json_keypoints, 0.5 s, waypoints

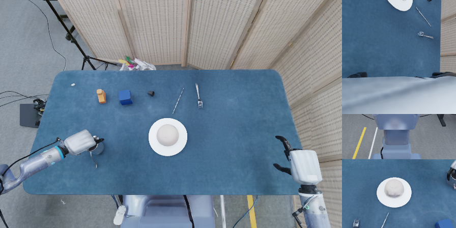R 336 -413 232, 48 44 -76, 81 10 57, 100, tips -22 73 131, -29 161 130, -29 79 78, -42 81 65, -57 77 56. L 369 364 72, -6 0 -100, 55 -83 -3, 104, tips 15 64 136, 28 156 142, 31 72 91, 42 74 73, 59 72 65. Camera 226 -25 849, 38 2 -93, 3 -100 -1
{"right": {"points": [279.1, -466.4, 322.7, 287.7, -419.3, 197.3, 385.2, -406.9, 266.2], "thumb": [-22.0, 73.3, 131.2], "index": [-28.5, 160.5, 130.1], "middle": [-29.0, 78.7, 77.8], "ring": [-42.4, 81.4, 65.1], "little": [-56.7, 76.8, 56.2]}, "left": {"points": [376.4, 364.4, 192.1, 403.1, 312.8, 70.2, 334.7, 416.1, 74.5], "thumb": [14.9, 64.1, 135.7], "index": [27.6, 156.2, 141.9], "middle": [31.2, 72.0, 91.0], "ring": [42.0, 73.7, 72.6], "little": [58.9, 72.2, 65.4]}}

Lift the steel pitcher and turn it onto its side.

{"left": {"points": [376.3, 364.4, 179.1, 403.9, 312.4, 57.5, 334.8, 415.4, 61.0]}}
